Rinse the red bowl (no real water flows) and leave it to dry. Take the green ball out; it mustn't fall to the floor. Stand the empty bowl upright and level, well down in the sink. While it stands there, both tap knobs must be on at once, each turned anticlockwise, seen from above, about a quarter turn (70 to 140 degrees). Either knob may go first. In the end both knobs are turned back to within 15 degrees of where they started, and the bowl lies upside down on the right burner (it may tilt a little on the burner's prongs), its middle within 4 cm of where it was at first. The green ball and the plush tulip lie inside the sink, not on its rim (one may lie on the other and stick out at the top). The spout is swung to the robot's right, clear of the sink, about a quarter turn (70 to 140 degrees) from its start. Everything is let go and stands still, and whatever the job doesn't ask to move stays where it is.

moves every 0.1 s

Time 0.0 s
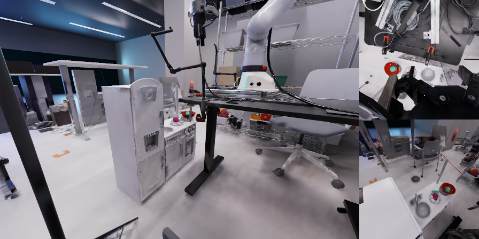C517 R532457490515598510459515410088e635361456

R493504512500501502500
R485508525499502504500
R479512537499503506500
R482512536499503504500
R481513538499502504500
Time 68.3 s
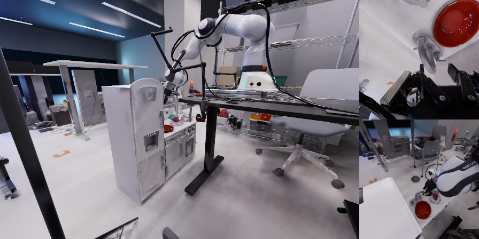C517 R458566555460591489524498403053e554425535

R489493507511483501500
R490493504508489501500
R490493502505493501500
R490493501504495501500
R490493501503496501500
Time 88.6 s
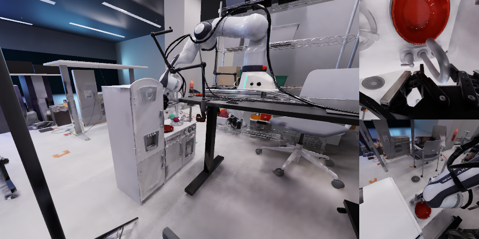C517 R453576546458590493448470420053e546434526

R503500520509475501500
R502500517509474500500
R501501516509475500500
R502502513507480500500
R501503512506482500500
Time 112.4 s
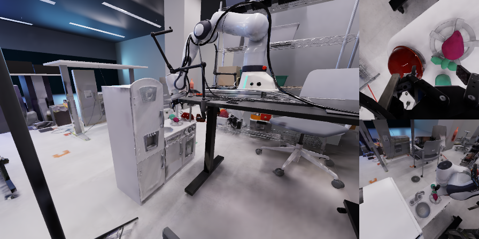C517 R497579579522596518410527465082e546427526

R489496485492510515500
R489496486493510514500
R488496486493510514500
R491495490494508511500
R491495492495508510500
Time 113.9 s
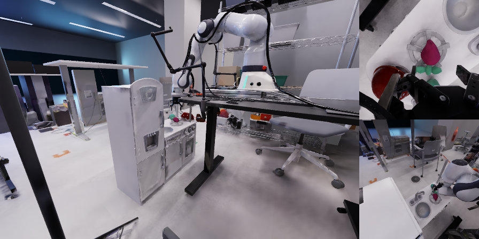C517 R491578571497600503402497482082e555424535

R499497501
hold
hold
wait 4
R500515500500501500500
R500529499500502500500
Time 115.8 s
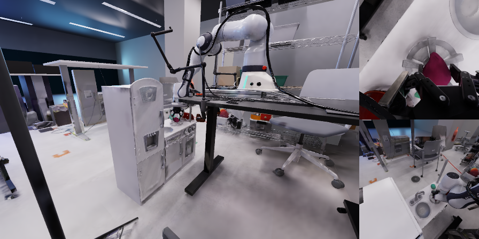C517 R492600568495600500401495488054e554445535

R496509508503499499460
R497510507503499499460
R498510505502499499460
R499508504502500499460
R500506504501500499460
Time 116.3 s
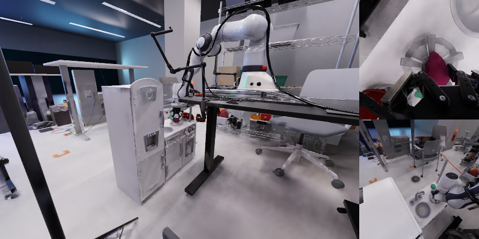C517 R491601569495600502401496487048e553446534

R500506504
R500506504
R500505504
R500505504
R496495498
R492485492
R491464488
R492445485
R498449486
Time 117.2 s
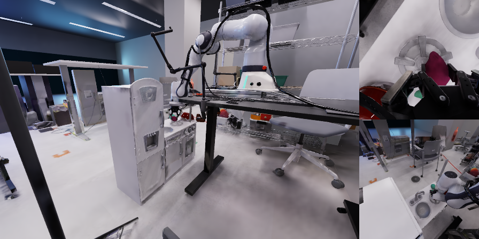C517 R486596568494600504401495487048e551442532

R505459490e495454496
R512474492
R515485493
R514490493
R511491494
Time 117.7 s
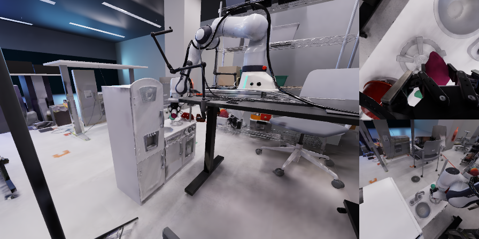C517 R487589567496600504401496489048e550434531

R508491495
R506493495
R504496496
R502500497
R501502499
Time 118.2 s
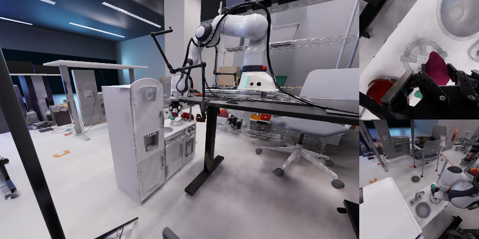C517 R489587565496600503401497487048e550431531

R500503500
R499503501
R498502501
R498502501
R498502501
R498502501
R498502501
R498502501
R495502492498493503490
R491503483497486505490
R489503474495480506490
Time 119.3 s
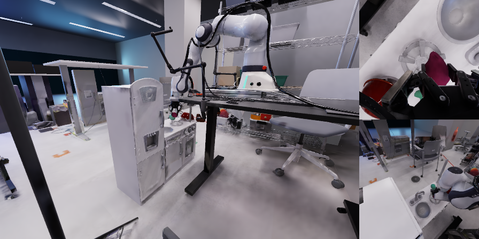C517 R487587563494600502402495479048e551431532

R489503468493477507490
R489502467493476508490
R489500468493476508490
R490500468493476509490
R489499468493476509490
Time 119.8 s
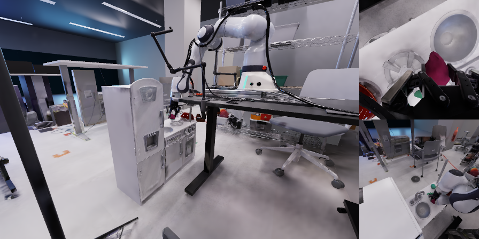C517 R483588552487599491414484452048e556434537

R489500467493475508490
R489501467493475508490
R489504466493475507490
R488508466493475507490
R486518468494478506490
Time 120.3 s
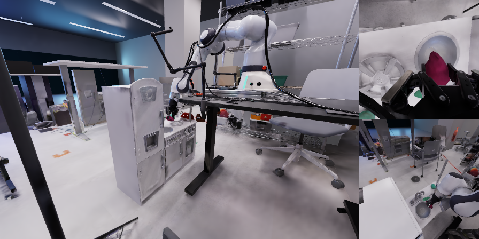C517 R479589538482596478435471429048e561440541

R484528472495481505490
R485529479497486504490
R485537485498491502490e494544487
R485542490499495501490
R486540494
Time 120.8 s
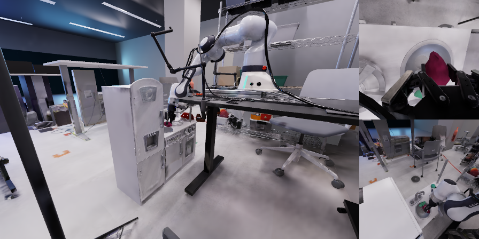C517 R475599530481594471448465422048e561452540

R485539494
R486535495
R487531496e487531476
R489526498e488526477
R492518500
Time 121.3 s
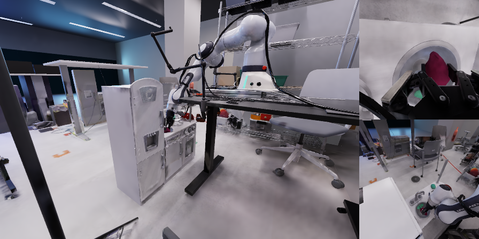C517 R472610526480593470449464422048e558463533

R494516502
R497514503
R499515503
R499515502
R498514501e490511484
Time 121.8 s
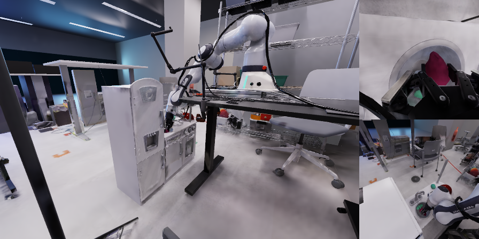C517 R470614526479593471449464422048e557467530

R498514500e487508481
R498512500
R497508501
R498505503
R500504504
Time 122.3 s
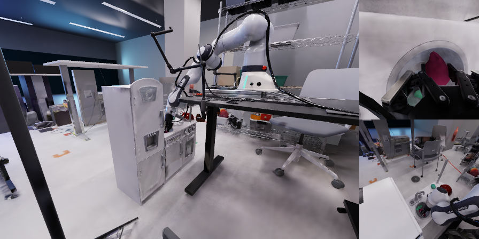C517 R470616525480594471449465422048e554468526

R501504504
R501504503
R500503502
R500503501
R500502501
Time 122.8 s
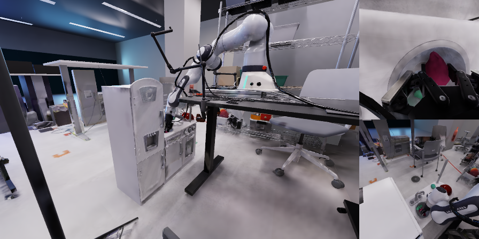C517 R470617526481594471449465421048e554469526

R500502501
hold
hold
hold
hold
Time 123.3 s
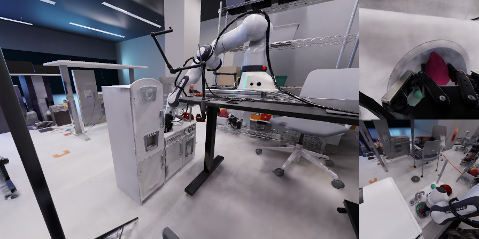C517 R470617526482594471449466421048e554469525

hold
R501500501500500500522
R501499501500500500522
R501499501500500500522
R500499500500500500515
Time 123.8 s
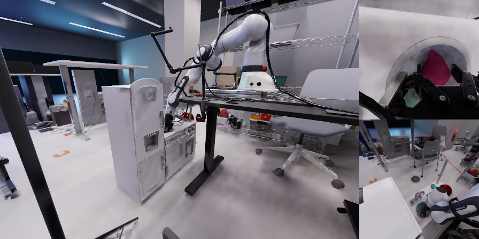C517 R469617526481594471449466421067e554469525

R501499498500500500506
R503500500
R502500500
R502500500
R502500500
R502500500
R502500500
R502500500
R507478506
R511456513
R515435519
